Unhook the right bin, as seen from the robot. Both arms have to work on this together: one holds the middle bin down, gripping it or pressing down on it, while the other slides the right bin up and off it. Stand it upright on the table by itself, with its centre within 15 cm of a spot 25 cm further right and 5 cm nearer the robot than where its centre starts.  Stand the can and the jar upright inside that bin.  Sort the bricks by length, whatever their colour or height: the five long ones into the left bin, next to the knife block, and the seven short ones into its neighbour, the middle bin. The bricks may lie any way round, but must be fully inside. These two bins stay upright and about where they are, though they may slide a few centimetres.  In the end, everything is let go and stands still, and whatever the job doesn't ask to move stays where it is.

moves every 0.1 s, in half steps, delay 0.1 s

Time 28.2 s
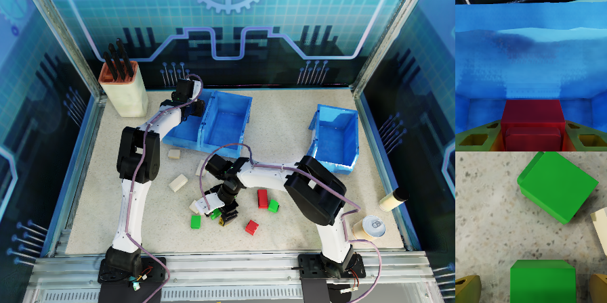C559 R489732326461586468439502579074 L469722440515570569597501477031

R515516500503502493460 L504532495499500502513
R515516500502502494460 L502522494499500502512
R516516498502502494466 L503520493
R513504499500502496470 L499500487
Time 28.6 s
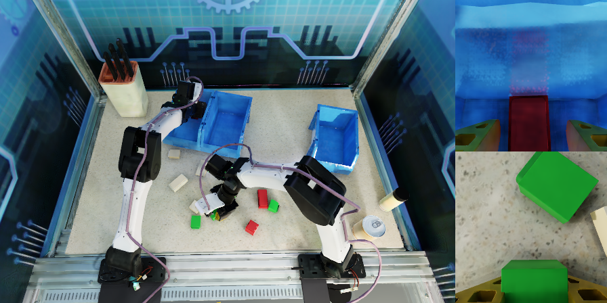C559 R490732326461586468439501579031 L469723440515570570597501478043

R512494498500502496471 L498478482499500502500
R522472509499504493471 L494460467496500500500
R530450521499508493490 L490444451493500501500
R529434542500510494490 L488420444493500501500
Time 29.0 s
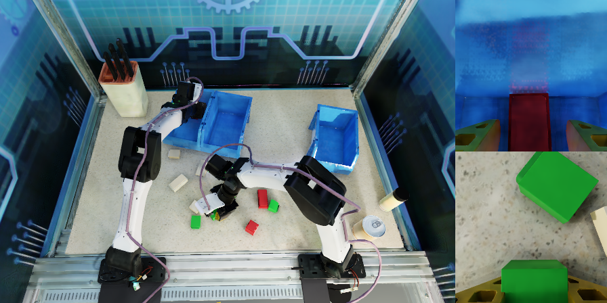C559 R490732326462587468439503580031 L469724438515572568597501478043

R521418560503510497490 L487394445
R510408577511518504490 L488384450
R509408579515522506490 L489392446497498501500
R513416576516526509490 L488410444
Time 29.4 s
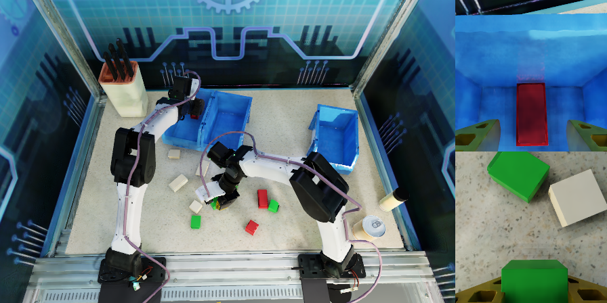C559 R491724336459587473446501584031 L468709434515570570597501478043

R506414582517530511490 L491424441495496502500
R500416580519528512490 L492434445
R500416586519532512490 L492434434497496501509
R502414591521534513490 L494432424500496500509
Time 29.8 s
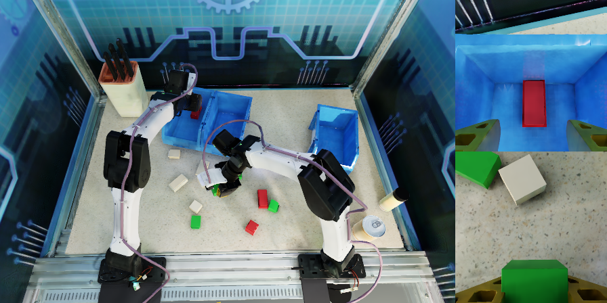C559 R491719346455587482457496590031 L466701430514570570598501480047

R508414600520540514490 L493436415503496499525
R507414606520542514490 L496432419510496497521
R506424610521542513490 L492446417510496497521
R503434611521542513490 L489456418510494497511
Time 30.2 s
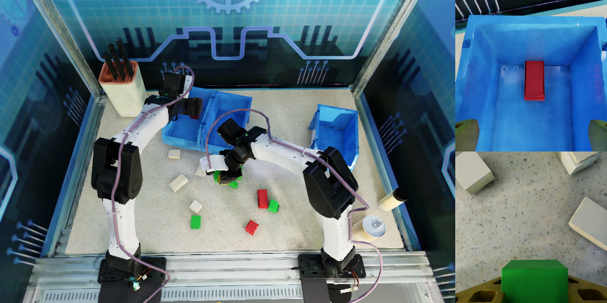C559 R493714358452587494474492596031 L464696418512571569598501482077

R505438612521544513490 L487466419508494497508
R507442613519544512490 L484470421508494497500
R507444617519546512490 L484474421508494497500
R508448620519546512490 L484478421509494499500
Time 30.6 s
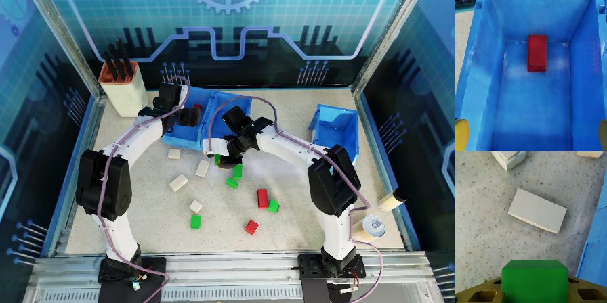C559 R494708371449585510494485599031 L461696406510572569599501485084

R511458618520546510490 L484484421509494499500
R513462619520546510490 L484488421509494499500
R515460620520546510490 L484494422510494497500
R513456624521546513490 L483498424510494497500
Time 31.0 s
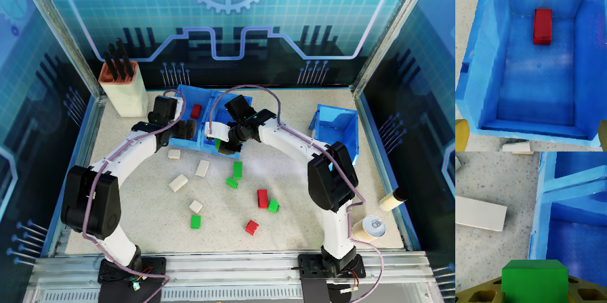C559 R495705384450583523514481597031 L457698394508572569599501488084

R516460623521546513490 L485504429510494497500
R519466620521546513490 L485510434510492497500
R517476604514538508490 L482524443508492497500
R515480592509528506490 L477536450506490496500
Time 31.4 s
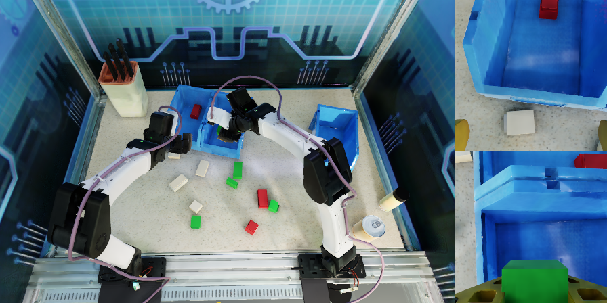C559 R496705397453581536532478592031 L454703384506573569600501491084

R511478591509518506490 L477544465506492496500
R513480581505512504490 L482542476508492497500
R517486565504508501490 L488528487510494497500
R519488555504504501490 L490522494510494497500
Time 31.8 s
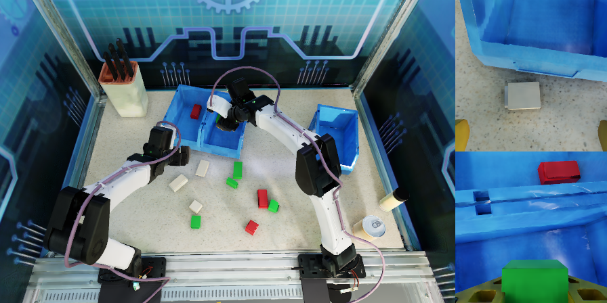C559 R495703410453578541539476589031 L452712378504574567600500493084

R517488543 L491522496507496499500
R514484540506502502490 L490528494502496501500
R514482536507500503490 L489532489
R513482531506500502490 L490532487
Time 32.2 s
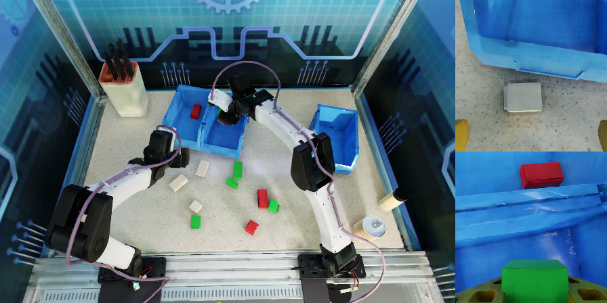C559 R496704414454578542540476588031 L452714379504572569600500494084

R511480532507498503490 L490530487497496501500
R510480534507498503490 L490528487
R513484531507498503490 L490528487
R512484529506498502490 L489524485497498503500
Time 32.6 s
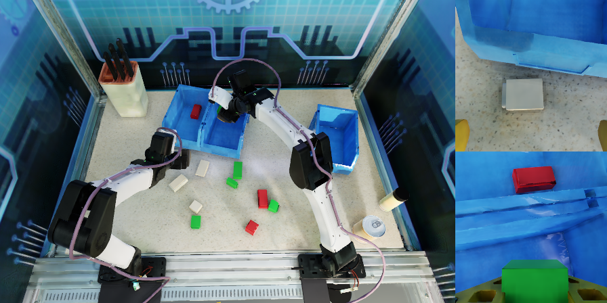C559 R496703417453577544541475588031 L452717379504573568600500494084

R513486522 L489520485
R512484520 L489516485
R512486513 L491512486
R511484515 L491512486
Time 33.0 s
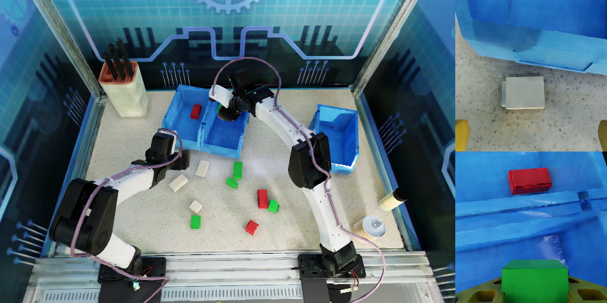C559 R496703418453577544541475588031 L452718379504573568600500494084

R511486515 L491512486
R511486515506500500490 L491512486
R512488513 L492510488
R507490509 L494504493
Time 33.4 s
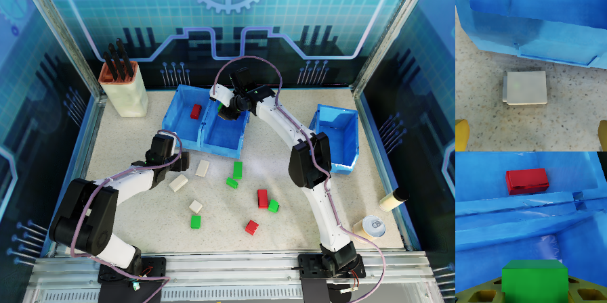C559 R497702419453576544541474588031 L451720377503574567600501495084

R502490505 L496496499
R499490504 L499494502
R497490503 L500494500
R497492503 L500494500
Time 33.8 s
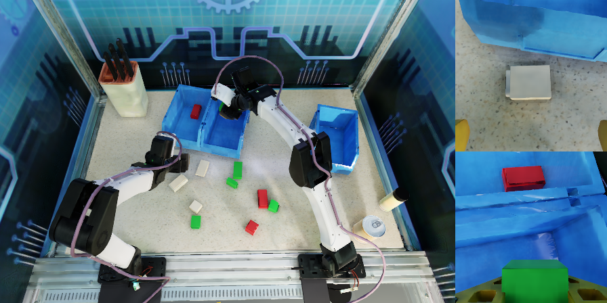C559 R498702420453576544540474588031 L451720377502574567600501495084

R497492503 L500494500
R497492503 L502494501
R497492503 L502494501
R497492501 L502494501
R497494501 L502494501
R497494501 L500496500
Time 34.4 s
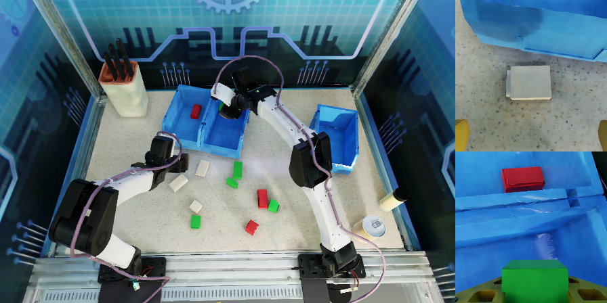C559 R498702420453576545540474588031 L451720377502574567600501495084

R497494501
R497494501
R499496502
R500496500
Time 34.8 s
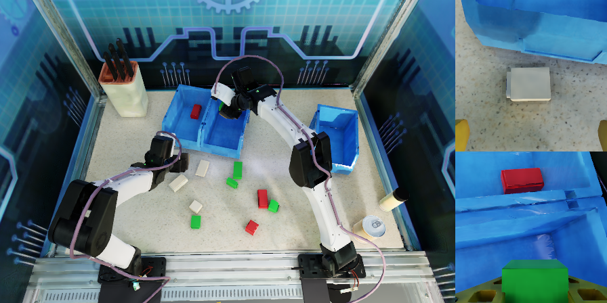C559 R498702420453576545541473587031 L451720377502574567600501495084

hold
hold
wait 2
R479516504504498501490 L497514523503498497500
R455534510507498503490 L494528547509496495500
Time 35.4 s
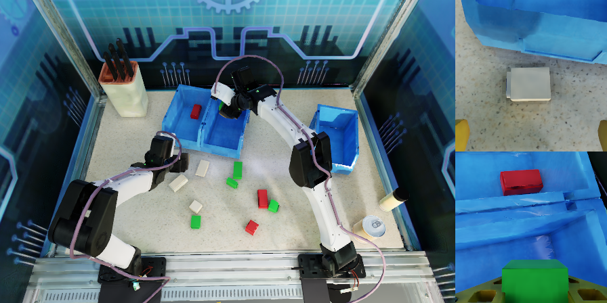C559 R497701421452575546541473587031 L451719378502573568600501496084

R457564511504498500490 L497546557506496496500
R462600502 L502562555
R477628497491500494490 L510546551501502496500
R490636498490502494490 L513528555504504495500
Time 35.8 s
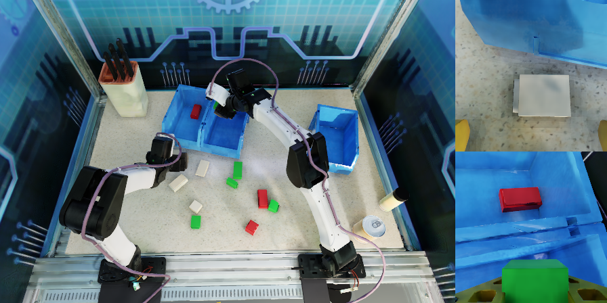C559 R492706421450572548539470587031 L448729382500575567600501499084

R496622500491504494490 L515514553506504496500
R496608499493504495490 L516514545504506495500
R494592498493504497490 L516512530501506496500
R495584496493502497490 L513510522501506498500
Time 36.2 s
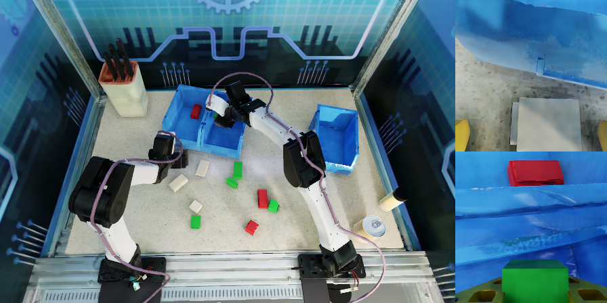C559 R492718422452574547539470587031 L448731387499573568600501500084

R497578492493502497514 L512506520501506498460
R498576488491502496513 L514506519501506498460
R499568487489502496512 L514508519499506497460
R498560488489502496500 L515508517499506497460
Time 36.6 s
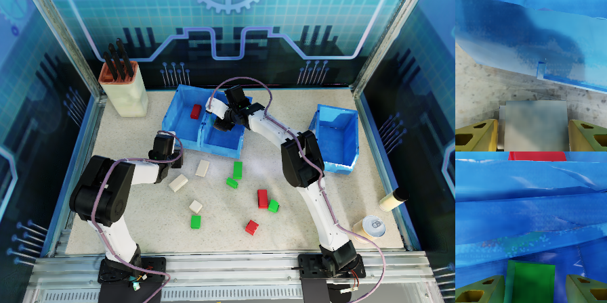C559 R492721422451573547539470587043 L448731388499573569600500500043

R501552486490502494500 L511508504498506499460
R503546482488502493500 L508510490495504502460
R510516485489502496500 L504508489496504500460
R519488486489504496500 L503506493
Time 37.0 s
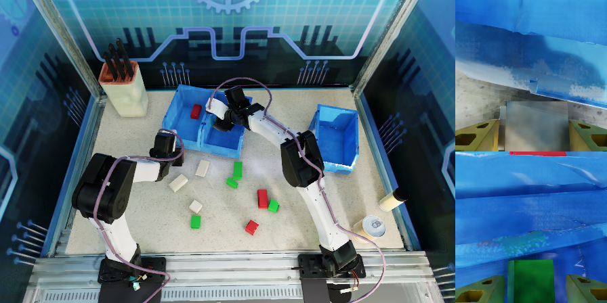C559 R492721422451574547539470587043 L449731389501572569600500499042

R525464486490504498500 L500506494498502499490
R534448479488504497500 L497504464491502501490
R540430475489504500500 L489500435486502503490
R548410476491508501500 L489472435487502501490
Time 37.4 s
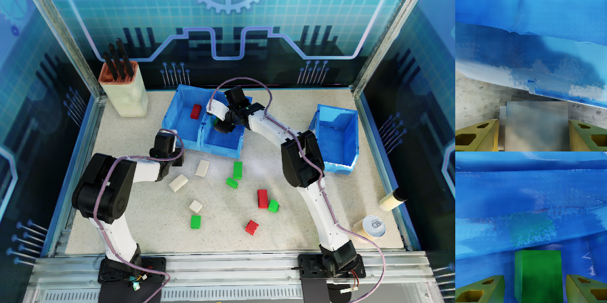C559 R493720420453576544539473588043 L449731388501573569600500498042

R554406472492510499500 L490442444488502502490
R560424462486516497500 L495422464491504501490
R564446452480524496500 L495420468491504501490
R567462445476530495500 L497420475491506501490
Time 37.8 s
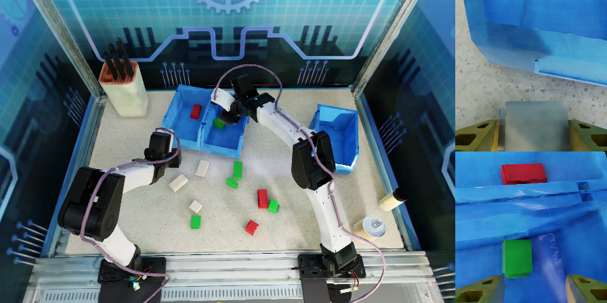C559 R499704418454574548543472586043 L448720384502573568600500497042

R572466445474534496500 L497422475490506503490
R574464443475536497500 L513424477490508503490
R577462442477538497500 L530426480492512503490
R578468439477540497510 L536442491490510504490
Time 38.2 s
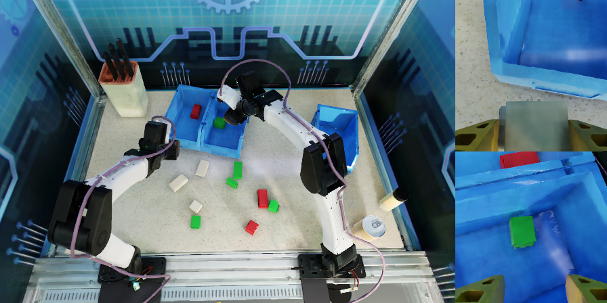C559 R506697411460578548555478581043 L449707385503573569600500495042

R578472439477540499510 L539456500488508508490
R579480437477540499507 L543464511491506507490
R582484436477540497500 L549476517489506506490
R583490432477540497500 L553492519488504508490
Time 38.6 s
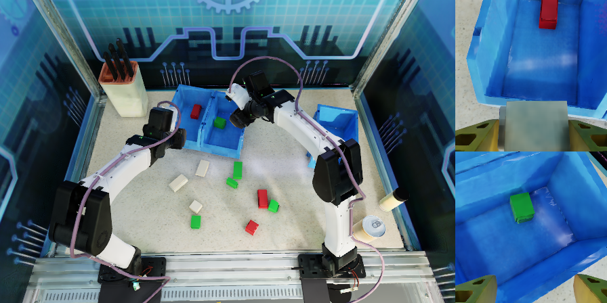C559 R514692403466580548567485573054 L458697390508572569599500488042

R583490432477540497500 L553494523489502506490
R584494430479540498500 L554496526491500507490
R584496430479540498500 L552500527493498506490
R583500427480540496500 L551504529493496506490
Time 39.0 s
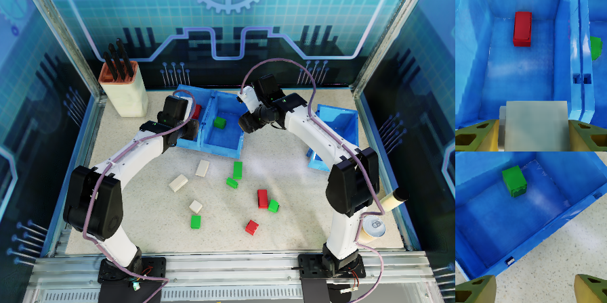C559 R523689395472583548578490562054 L469694397511572569599501483042

R580500429480542496500 L553508530493496506490
R581504427480542496500 L555510530492496503490
R583508427480542496500 L555512530492496503490
R585512426480542496500 L554516528491496505490
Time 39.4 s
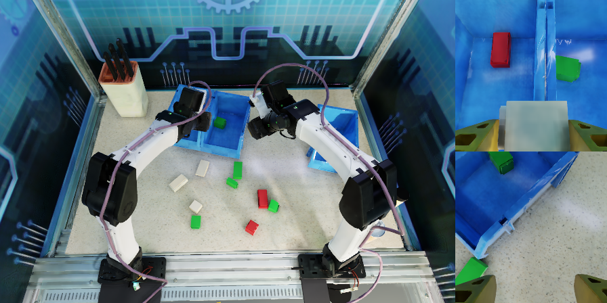C559 R531687386478585548587494549054 L479694405513572569598501480042

R585512426480542496500 L554518528493498506490
R582514423480540496500 L554524528491498505490
R580514424481540494500 L552528525491498505490
R574512428484540498500 L549526533494496504490
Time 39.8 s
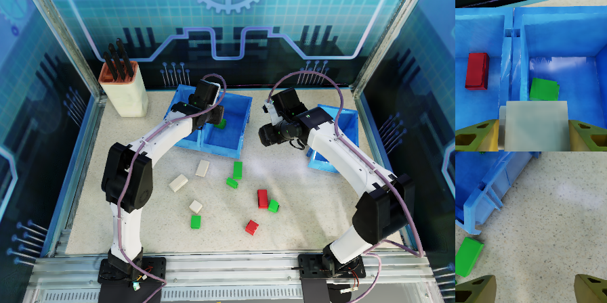C559 R540686377485587547594498534054 L490695413515571569597501477042

R566510436485538500500 L543524532494496504490
R555512449487532499500 L528520522494494504490
R554518451486526497500 L522522515495494502490
R552528450485520494500 L519524507495494502490
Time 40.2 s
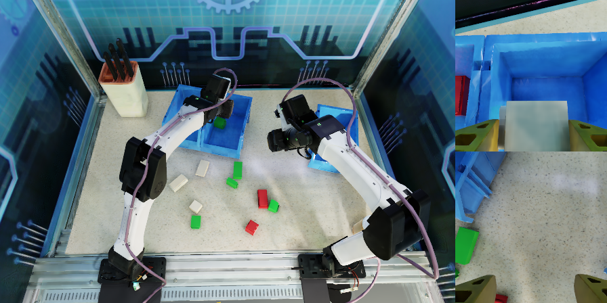C559 R545685371487587547598502522054 L497696420517570569597501476042

R555532449484518491500 L522524509497494503490
R551528454486514492500 L523526507497494503490
R545522458488514493500 L520524504495494502490
R542522461488512493500 L514520501495494502490
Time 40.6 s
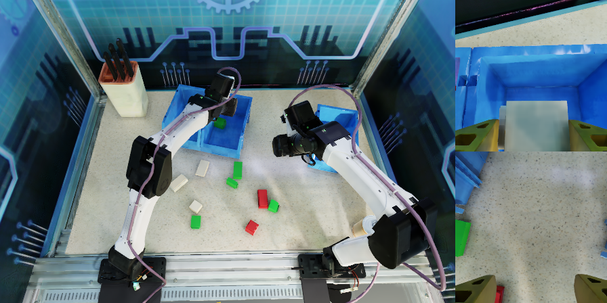C559 R549688367490588546598502518054 L501698423518569570597500475042

R537520461488512493500 L511518500495494502490
R538522464488510491500 L509520499494494504490
R539522462488510491500 L512522498494494504490
R538522464488510491500 L512524496494494504490
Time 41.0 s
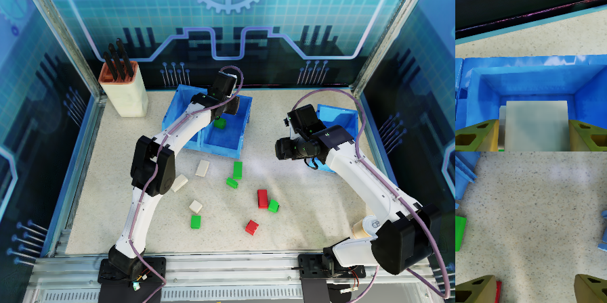C559 R551689365490589545599503516054 L502697426519567571597499475042

R534518468488510491500 L507526492494494504490
R530516473490508492500 L503524488493492506490
R527516474488508491500 L498520488494492504490
R527516474488508491500 L498520488494492504490
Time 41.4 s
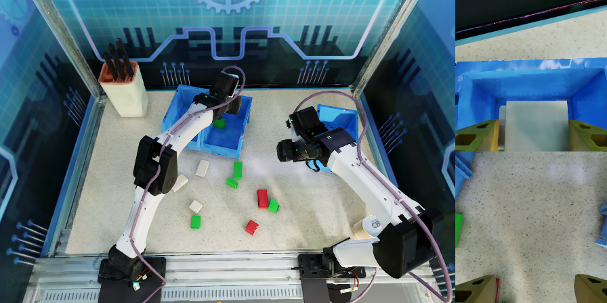C559 R552689364491589545599503515054 L504698426519567571597500475042

R527516474490508492500 L498520488492494503490
R527516474490508492500 L498520488494494504490
R524514477490506494500 L499518491494494504490
R517508485493504495500 L499514493494496504490
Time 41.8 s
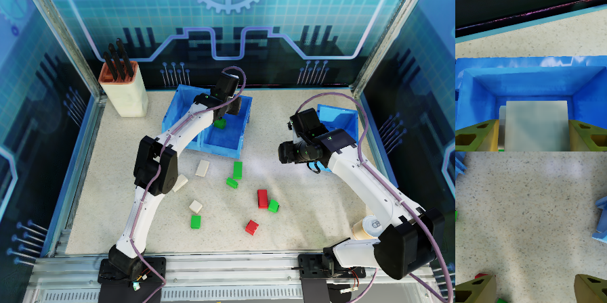C559 R554690362494590543599501513054 L504699425517568571597500477042

R509506493494502498500 L498510495
R503502497 L496502499
R501502498 L497496501
L499494502
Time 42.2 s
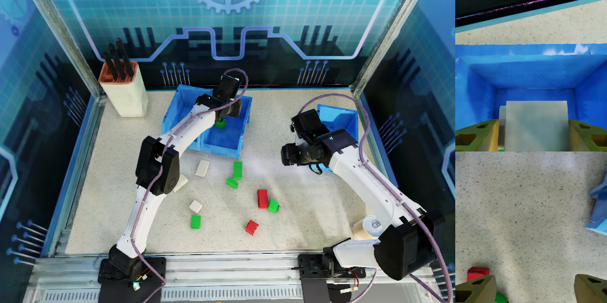C559 R555691361495591541599500512054 L503701424515571569597501478042

L499494502
L499496502
L499496502
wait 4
L499518523503498497490
L497538544506498496490
L500566548504498495490
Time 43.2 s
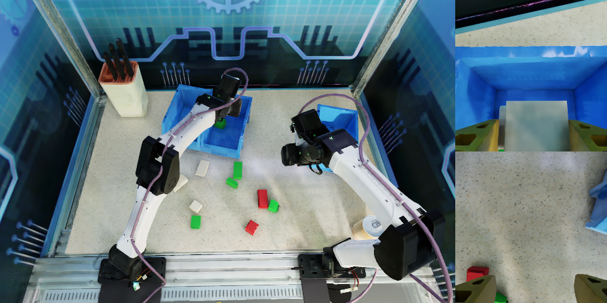C559 R555691361496591541599500512054 L504702425515570570597501478042

L496588543
L497576535
L502570527504502495490
L505578519
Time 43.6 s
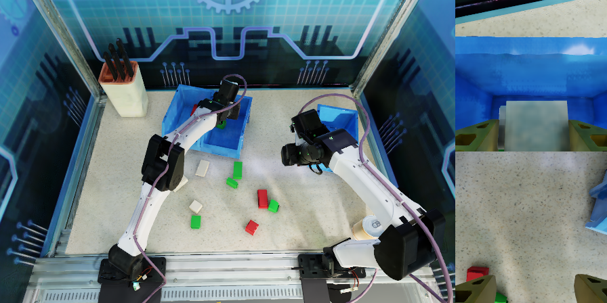C559 R555691361496591541599500512054 L503713431514570570598501480042

L504588512501504498490
L501594507
L500580506496504499490
L499564504
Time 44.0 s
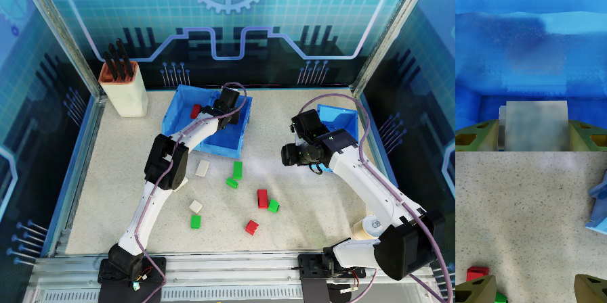C559 R555691361496591541599500512054 L503724431513571569598501480042

L500542504499504497514
L498538499496504499513
L496542494494504500512
L493546491492504503500
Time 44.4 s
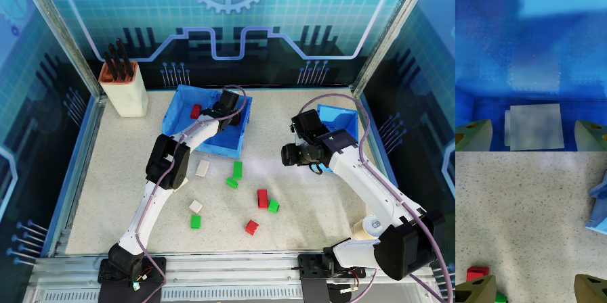C559 R555691361496591541599500512054 L503725432514570570598501480054

L492502488492504503500
L491456486492504503500
L490432481490504503500
L491406479493504501500
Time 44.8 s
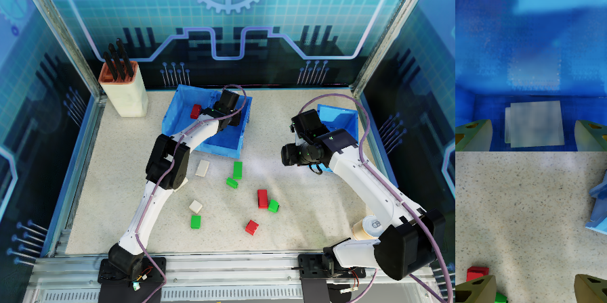C559 R555691361496591541599500512054 L503724431513572568598501480054

L491392475493504501500
L491382468494504500500
L490368461494506498500
L487360456494506498500
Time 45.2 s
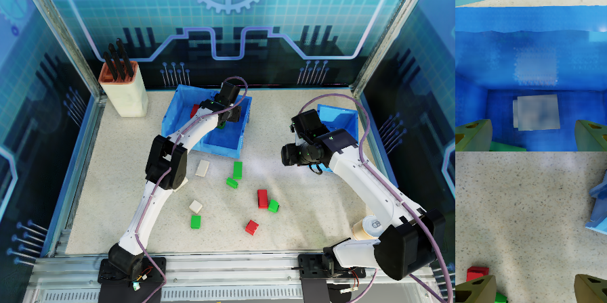C559 R555691361496591541599500512054 L502715429512575565598503479054

L486370443492506499500
L484384431488508497500
L481402417486508499514
L481412413486508499514
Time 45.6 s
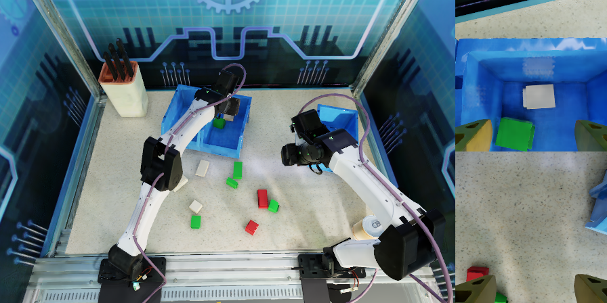C559 R555691361495591541599500512054 L499700423512577563598502478060

L478428403483508500513
L479446397481510499507
L481460391480510501500
L482464389480510501500
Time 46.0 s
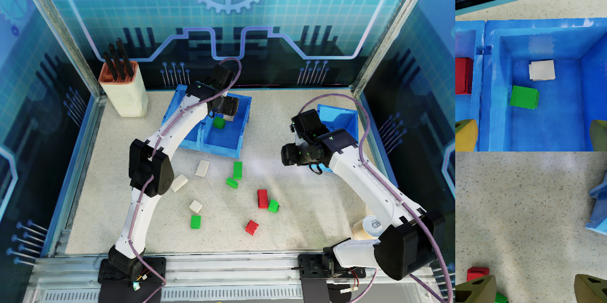C559 R555691361495591541599500512054 L495691412512581558597503477073

L478466392481508499500
L476466393481508499500
L469472395481506499500
L469478395481506499500
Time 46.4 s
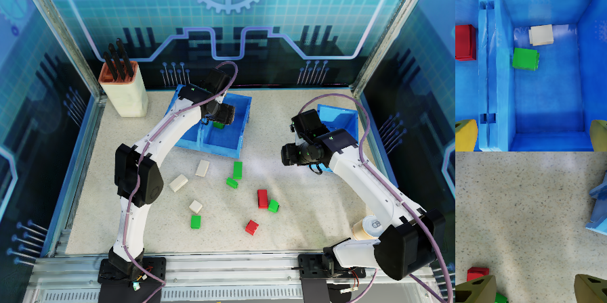C559 R555691361495591541599500512054 L491687400511585551597503474074

L468486392481504499500
L469492393481504499500
L471500394482504497500
L471506396482506497500
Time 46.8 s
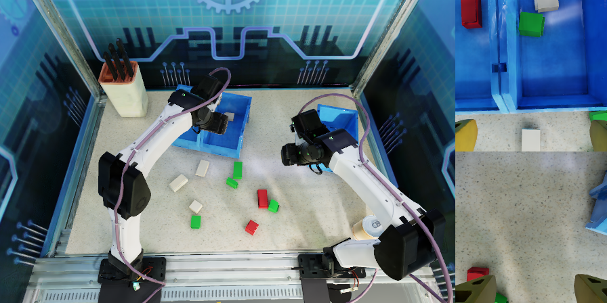C559 R555691361495591541599500512054 L485687387509589545596503474074

L476516409485506494500
L482520422490504494500
L488534428490504494500
L491542436492504493500
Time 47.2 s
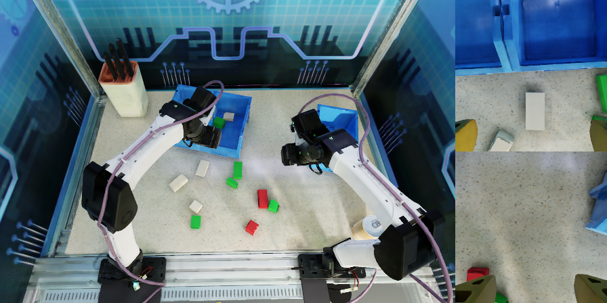C559 R555691361495591541599500512054 L480692375508592538596503473074

L493554448490504494500
L493560458490502494500
L498560471491502494500
L501558477493502495500
